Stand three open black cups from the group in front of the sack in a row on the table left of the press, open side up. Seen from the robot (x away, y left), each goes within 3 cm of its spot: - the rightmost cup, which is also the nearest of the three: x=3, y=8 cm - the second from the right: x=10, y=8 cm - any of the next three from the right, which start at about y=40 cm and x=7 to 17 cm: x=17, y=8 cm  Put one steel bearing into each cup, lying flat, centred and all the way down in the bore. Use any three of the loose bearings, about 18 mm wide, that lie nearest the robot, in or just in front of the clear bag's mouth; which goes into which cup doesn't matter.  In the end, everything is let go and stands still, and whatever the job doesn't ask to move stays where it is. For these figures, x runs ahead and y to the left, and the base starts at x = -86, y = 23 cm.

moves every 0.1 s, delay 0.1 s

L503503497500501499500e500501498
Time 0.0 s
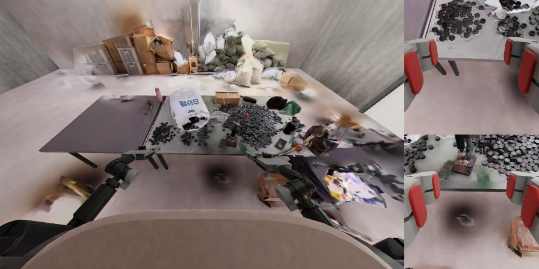C548 R600685365498566575600505499105e605622227 L397689383499570572600502499105e393620248 E500548

R498502498 L514515487499502497500e502502490
R498502498 L526526476498504494500e503504481
R498501499 L537535464497506491500e504504472
R498502499 L542539453498505488500e505504463
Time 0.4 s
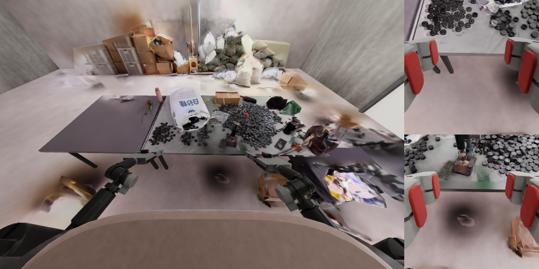C548 R600684365498566575600505499106e605622227 L404695377507570571600496493106e393621242 E500548

R498502499 L544539443498504486500e506502454
L542537434499503486500e507498449
L534530430500500486500e507494444
L521523428500496487500e507488442
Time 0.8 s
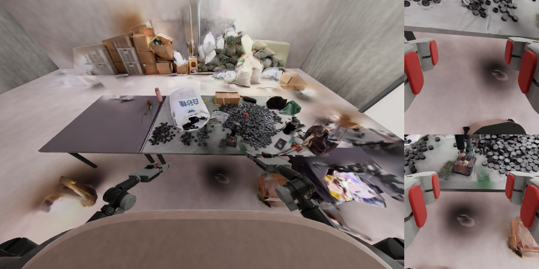C548 R600684365498566575600505499106e605622227 L422709353526567569596477486106e394621224 E500548

L504517426501492489500e507482441
L487513423501488492500e508475440
L468510420500484495500e508469441
L451508416499481500500e508463445
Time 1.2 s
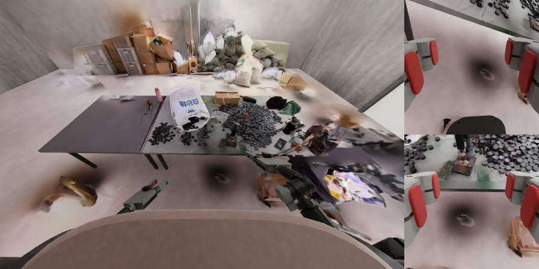C548 R599685365498566575600505499106e605622227 L421714323526561575593464497106e396612199 E500548

L437505412498480505500e509459450
L428500409496480508500e507457457
L422496404494480511500e507455463
L421491404493481513500e507456469
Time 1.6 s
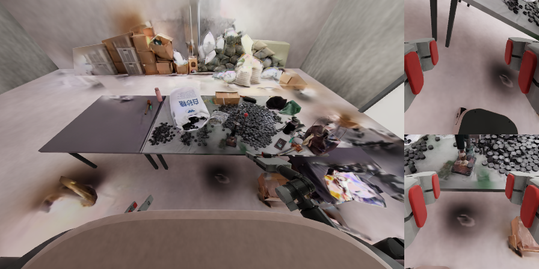C548 R599685365498566575600505499106e605622227 L393714288498563578593472525106e399596179 E500548

L429486409492484514500e506460476
L435482415492486513500e505463481
L449483429493489511500e504470487
L463485446494492509500e504478492
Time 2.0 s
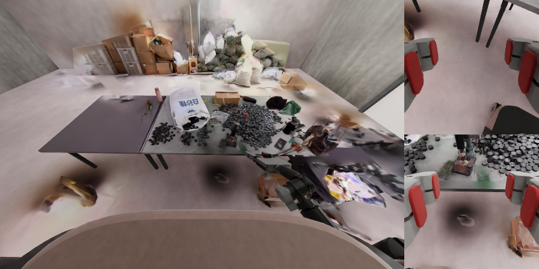C548 R599685365498566575600505499106e605622227 L363707254469566568588494546106e400580170 E500548

L480491466496495505500e503486495
L492497485498498502500e502494498
L498500494
L499500496
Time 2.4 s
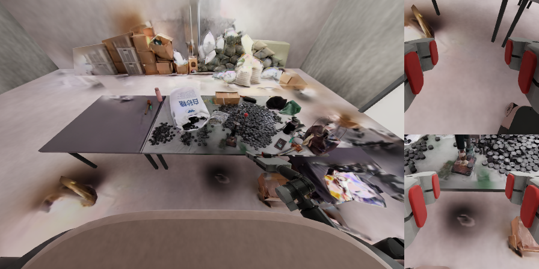C548 R599685365498566575600505499106e605622227 L355703243460566563586503551106e401575168 E500548

L499500496
L499500496
L499501496
L500501497
L500500499
hold
B505499496
B510498492
B514497488
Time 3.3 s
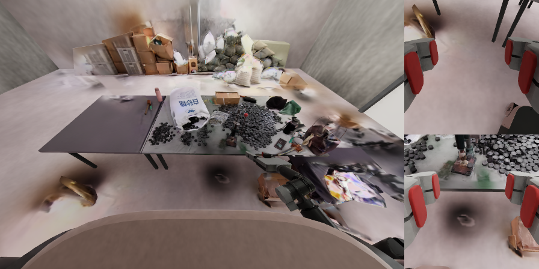C548 R600685365498566575600505499106e605622228 L355703243460566563586503552106e401575168 E500548

B518497487
B518496485
B519496484
B519495484
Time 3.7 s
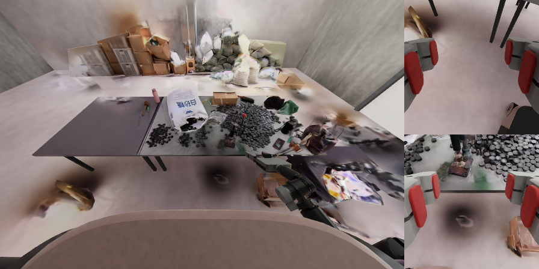C548 R602686365498566575600505499106e608624227 L358705242460567563586503552106e404577168 E500548

B519495484
B519495484
B518495484
B518495484
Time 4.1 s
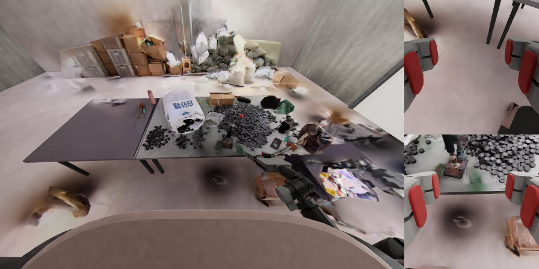C549 R600692362498566575600505499106e606629225 L356710240460567563586503552106e402582165 E500548

B518495484
B519495484
B519495484
B519496484
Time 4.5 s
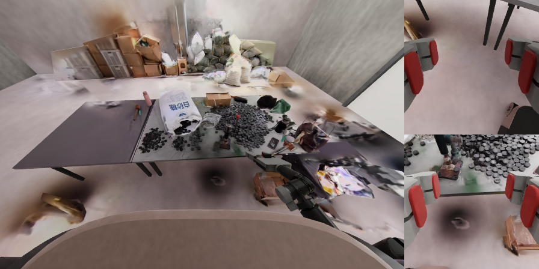C549 R595690364497566575600505500106e603627227 L352709238459567562585503553106e400580164 E500548

B519496484
B519496484
B519495484
B518495484
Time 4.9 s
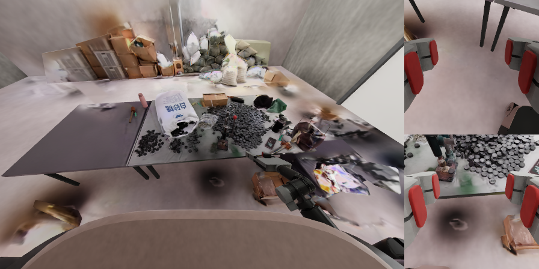C549 R602686362498566575600505499106e608623225 L358705239460567563585503552106e405576165 E500548

B518495484
B518495484
B519495484
B519495484
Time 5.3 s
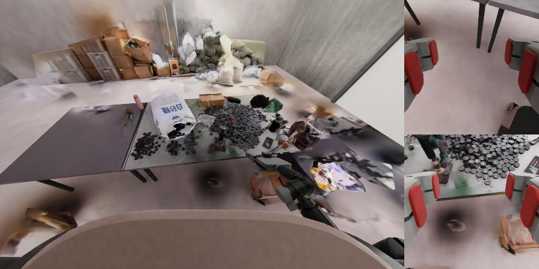C549 R598687368497566575600505499106e604625230 L354706243459567563585503552106e401578169 E500548

B519495484
B519496484
B519496484
B519496484
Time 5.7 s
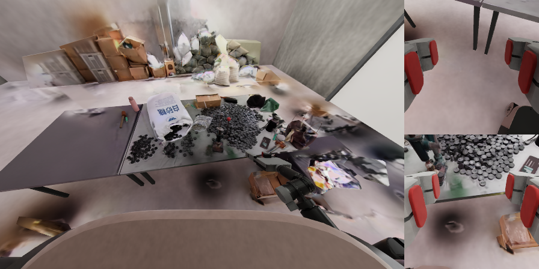C549 R601689368497566575600505500106e608626231 L357708243459567563585503553106e404579169 E500548

B519495484
B519495484
B519495484
B519495484
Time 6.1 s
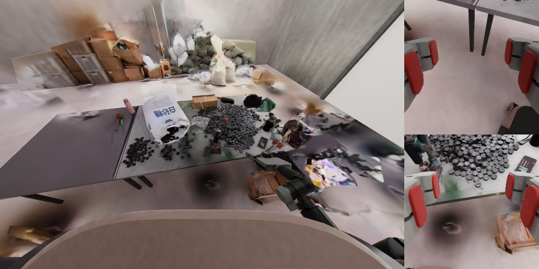C549 R600685366497566575600505499106e606622229 L356704242459567563585503552106e403575168 E500548

B518495484
B518495484
B518496484
B519496484
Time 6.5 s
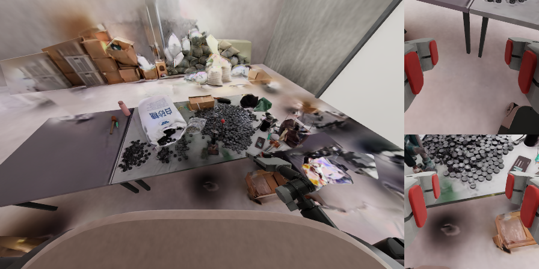C549 R600688366498566575600505499106e606625229 L356707244460567563585503552106e402578169 E500548

B519496484
B519495484
B519495484
B519495484
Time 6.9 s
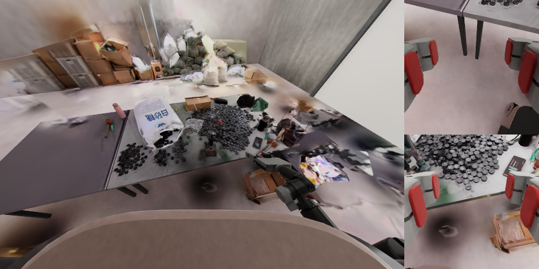C549 R600687363498566575600505499106e606624226 L356705241460567563586503552106e402577166 E500548

B519495484
B519496483
B519496483
B519496484
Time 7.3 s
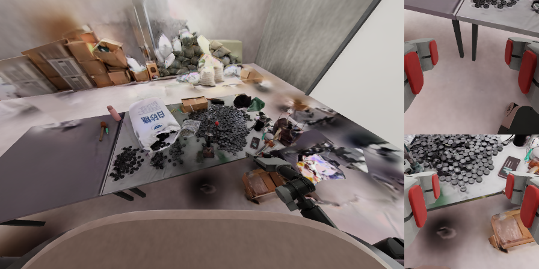C549 R600690365497566575600505500106e607628228 L356709241459567563585503552106e403581166 E500548

B519495484
B519495484
B519495484
B519495484
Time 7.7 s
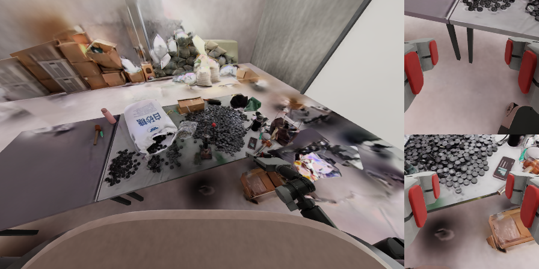C549 R599688364497566575600505499106e606626227 L356707240459567563585503552106e403579166 E500548

B519496484
B519496484
B519496484
B519495484
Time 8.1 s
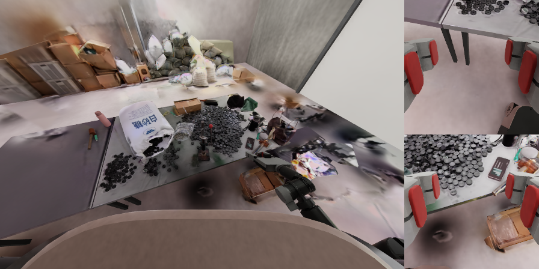C549 R599686362498566575600505498106e604624224 L354705241460567563586503551106e400577166 E500548

B519495484
B519495484
B519496484
B519496484
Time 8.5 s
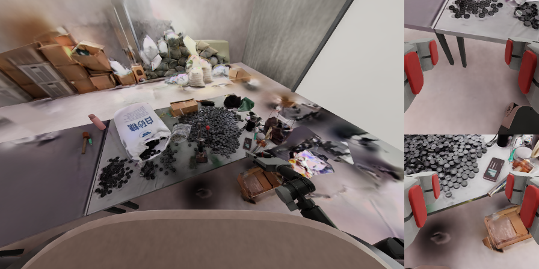C549 R599686364498566575600505498106e605624226 L355705242460567563586503551106e401577167 E500548

B519496484
B519495484
B519495484
B519495484
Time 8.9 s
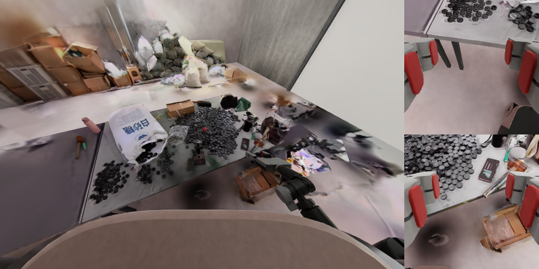C549 R602688365497566575600505500106e609625228 L359706240459567562585503553106e406578166 E500548

B519496484
B519496484
B519496484
B519496484
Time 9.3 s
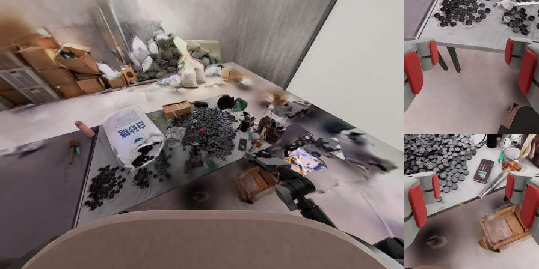C549 R599687366498566575600505499106e605625229 L355706244460567563585503552106e401577169 E500548

B519495484
B519495484
B519495484
B519496484
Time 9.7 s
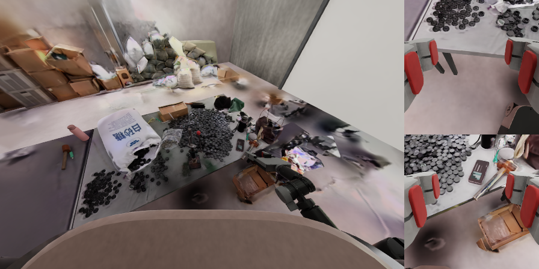C550 R599683365497566575600505500106e607621227 L357702239459567562585503553106e404574165 E500548

B519496484
B519496484
B519496484
B519496484
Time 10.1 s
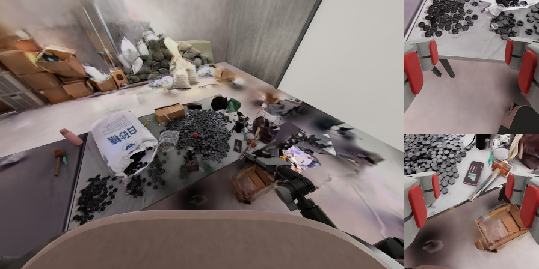C549 R599689364497566575600505499106e606626227 L356708240459567563585503552106e403579166 E500548

B519496484
B519495484
B519495483
B519495484
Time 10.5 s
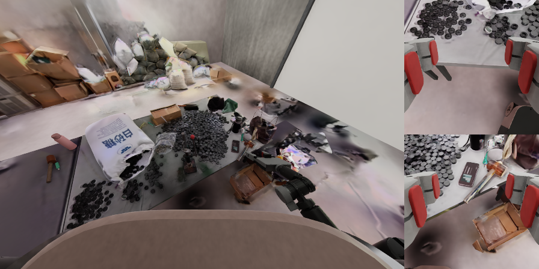C549 R600690364497566575600505499106e607628227 L357709240459567563585503552106e403581165 E500548

B519496484
B519496484
B519496484
B519496483
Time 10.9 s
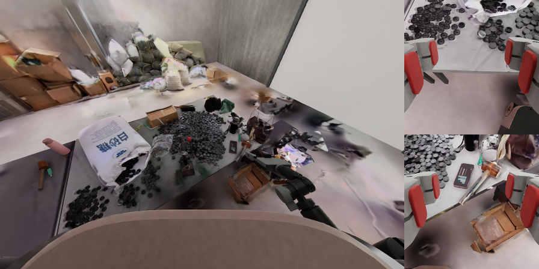C549 R597689366497566575600505500106e604626229 L354708241459567562585503553106e401579167 E500548

B519496483
B519496484
B519496484
B519496484
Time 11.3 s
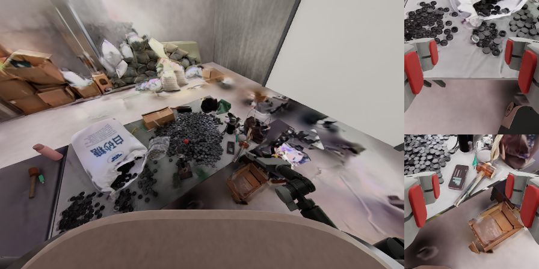C549 R595687364497566575600505499106e601624226 L351706239459567563585503552106e398577165 E500548

B519496484
B519496484
B519495484
B520495484
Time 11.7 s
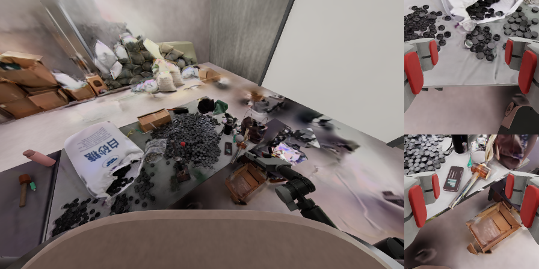C549 R599687367498566575600505498106e604625229 L354706245460567563586503552106e401578170 E500548

B520495484
B520496484
B519496484
B519496484
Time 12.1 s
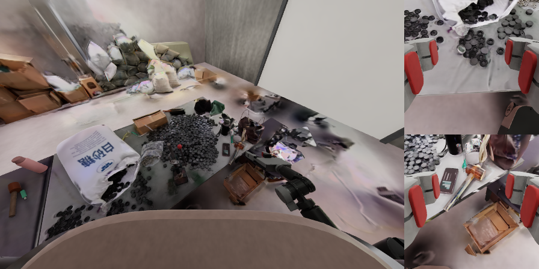C548 R603688362498566575600505499106e609625225 L359707240460567563585503552106e405578165 E500548

B519496484
B519496484
B519496484
B519496484
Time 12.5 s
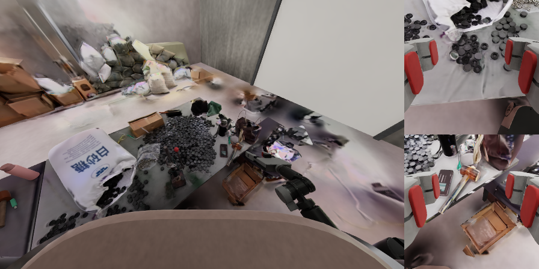C549 R598688363498566575600505498106e602625226 L352707243460567563586503551106e398578168 E500548

B519496484
B519496484
B519496484
B519496484
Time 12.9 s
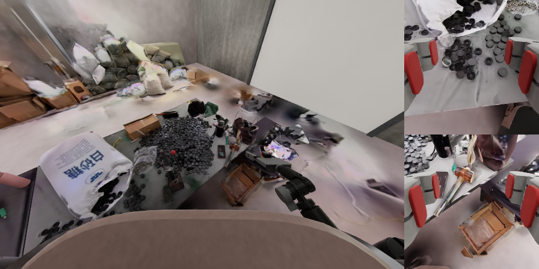C549 R596689361497566575600505499106e603626224 L353707238460567563585503552106e399579163 E500548

B519496484
B519496484
B520496484
B520496484
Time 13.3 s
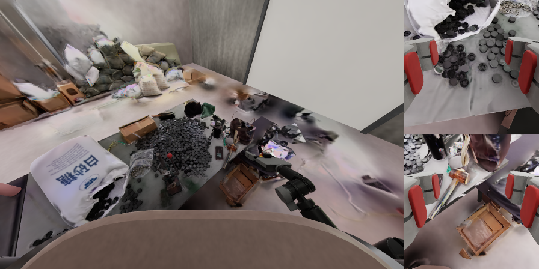C550 R600686366498566575600505498106e605624229 L355705244460567563586503551106e401577169 E500548

B515497488
B510498493
hold
hold
